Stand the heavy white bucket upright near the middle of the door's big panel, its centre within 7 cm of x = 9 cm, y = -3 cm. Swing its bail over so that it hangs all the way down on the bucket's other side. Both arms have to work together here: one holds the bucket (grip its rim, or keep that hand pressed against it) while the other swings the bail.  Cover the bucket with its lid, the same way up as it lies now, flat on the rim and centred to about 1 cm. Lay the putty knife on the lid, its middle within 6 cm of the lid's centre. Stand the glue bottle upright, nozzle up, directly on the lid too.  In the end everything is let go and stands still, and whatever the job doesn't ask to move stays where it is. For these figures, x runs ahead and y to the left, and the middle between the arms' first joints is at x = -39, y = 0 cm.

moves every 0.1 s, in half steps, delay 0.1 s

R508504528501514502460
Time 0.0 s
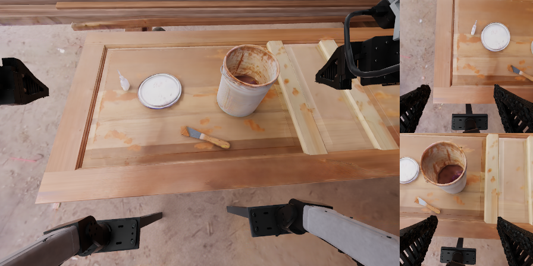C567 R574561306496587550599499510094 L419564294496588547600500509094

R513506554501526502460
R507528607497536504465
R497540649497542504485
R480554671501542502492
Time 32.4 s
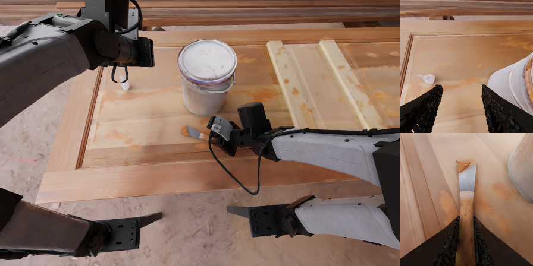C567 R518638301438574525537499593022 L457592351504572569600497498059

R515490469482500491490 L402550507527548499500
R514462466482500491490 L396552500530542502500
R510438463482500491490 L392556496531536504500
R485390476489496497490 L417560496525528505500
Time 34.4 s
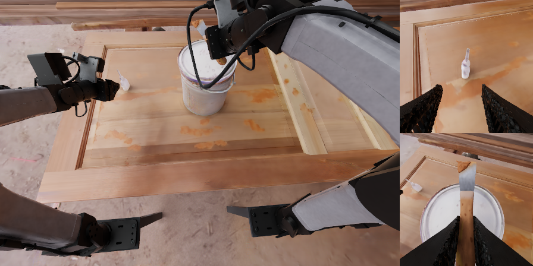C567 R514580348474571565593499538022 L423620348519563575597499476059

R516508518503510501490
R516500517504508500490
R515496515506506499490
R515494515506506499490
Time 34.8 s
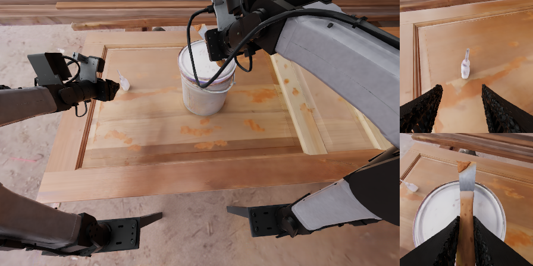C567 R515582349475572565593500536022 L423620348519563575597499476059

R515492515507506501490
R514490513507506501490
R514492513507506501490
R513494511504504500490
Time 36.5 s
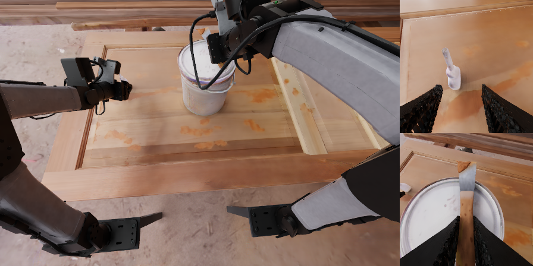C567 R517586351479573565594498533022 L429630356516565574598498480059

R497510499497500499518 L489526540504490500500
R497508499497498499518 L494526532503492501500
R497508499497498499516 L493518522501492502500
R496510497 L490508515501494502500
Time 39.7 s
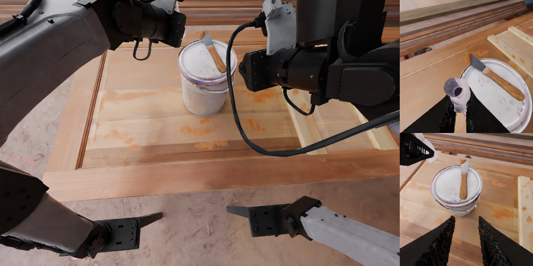C567 R532569319475565572594500533039 L494570354540556572587500452013

L553538472488510507490
L525566482483504511490
L502568487483500511490
L495562487485500510490
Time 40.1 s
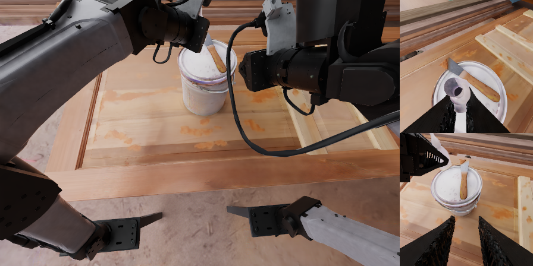C567 R532569319475565572594500533039 L505571351545557568584500445013

L493550486487500509490
L492546484487500509490
L493542486489500508490
L492540484489500508490
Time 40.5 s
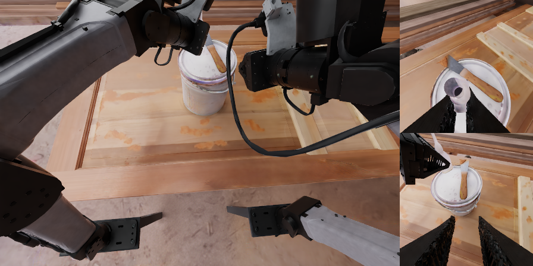C567 R532569319475565572594500533039 L505574351544559568584500445013

L492540484489500508490
L492540484489500508490
L493534486490500507490
L494520489493500504490
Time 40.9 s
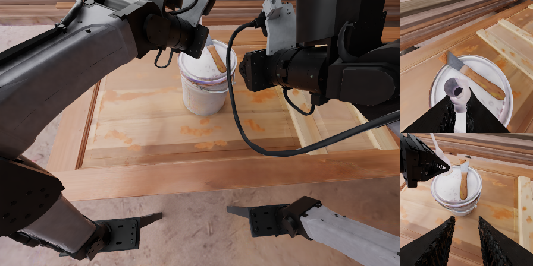C567 R532569319475565572594500533039 L504577350543562566584500446013

L499508494
hold
hold
hold
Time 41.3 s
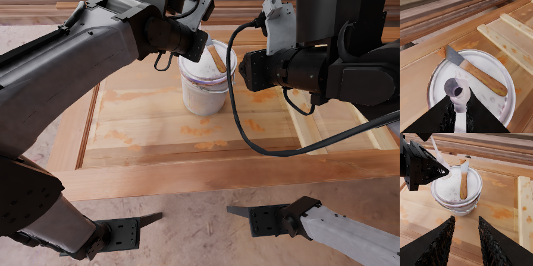C567 R532569319475565572594500533039 L504579349542564564584499446013

L501496497
L502496499
L502496499
L502494499
L502494499
L500494500
L500494500
L500502500500500500490
L500512500498500501490
L500522500495500503490
L500532500493500504490
L500534500493500504490
L500540500493500504490
L501538502493500504490
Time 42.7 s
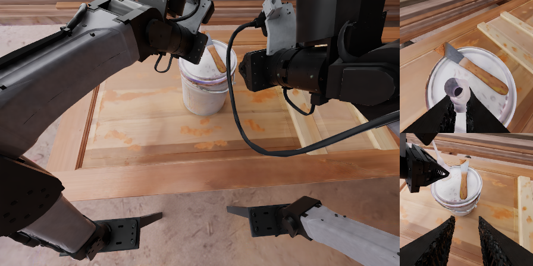C567 R532569319475565572594500533039 L503581349542565563584499446013

L502530504495500503490
L503520505496500502540
L503518505496500502540
L503516505498500501531
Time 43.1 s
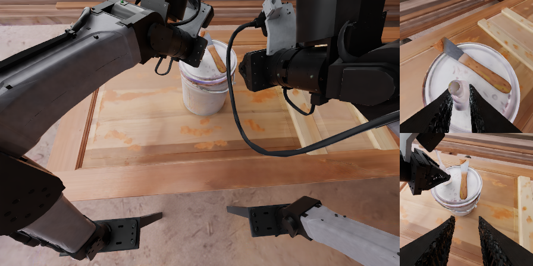C567 R532569319475565572594500533039 L503583348541567562584499446037

L502514504
L493494490
L486476478504500498500
L470454457507500496500
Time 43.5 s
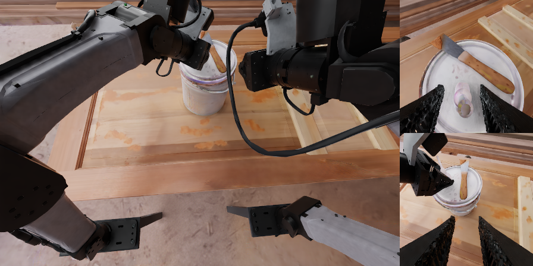C567 R532569319475565572594500533039 L503586348540569561584499446054

L459422440512498493500
L452382430519498490500
L448366428523498488500
L445382421519498490500
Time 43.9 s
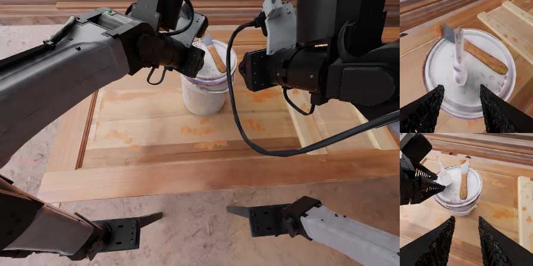C567 R532569319475565572594500533039 L499582340541568561584499446054

L444408414512498493500
L451436429507498496500
L459452443505498497500
L470468464
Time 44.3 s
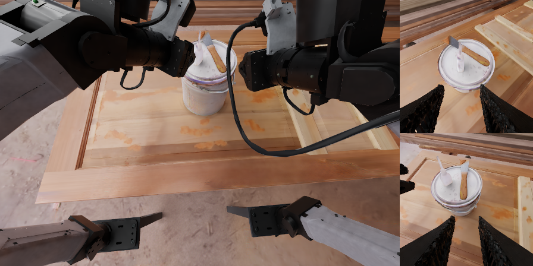C567 R532569319475565572594500533039 L493569329543562566584500446055

L476480476
L481480485
L482480487
L482478487
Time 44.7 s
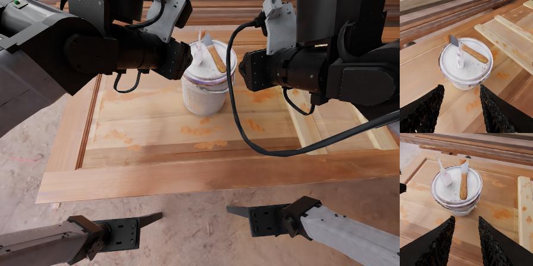C567 R532569319475565572594500533039 L492568327543562566584500446055

L483478489
L485478490
L491480491
L495490496
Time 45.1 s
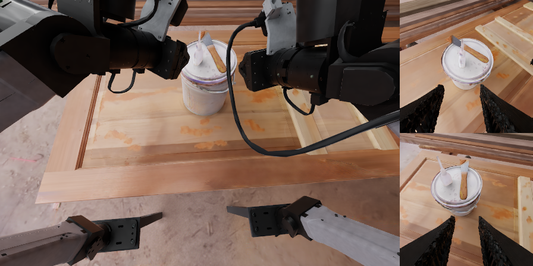C567 R532569319475565572594500533039 L490566326543561567584500446055

hold
L501506502
L501504502
L501504502
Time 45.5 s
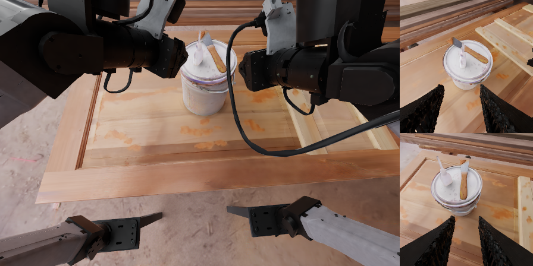C567 R532569319475565572594500533039 L490565326543560568585500447055

L501504502
L501504502
L501504502
L501504502
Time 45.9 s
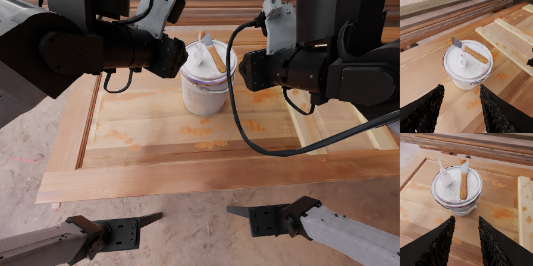C567 R532569319475565572594500533039 L490565326543560568585500447055

L501504502
L501504502
L501504502
hold
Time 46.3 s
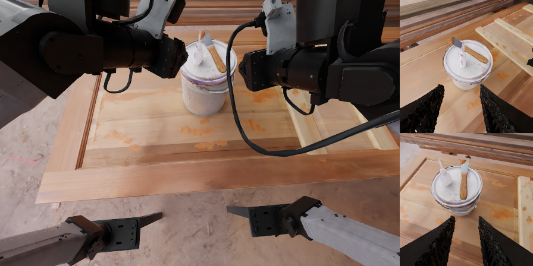C567 R532569319475565572594500533039 L490565326543560568585500447055

hold
hold
hold
hold
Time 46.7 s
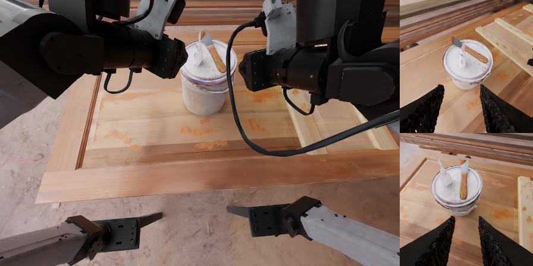C567 R532569319475565572594500533039 L490565325542560567585500447055

done
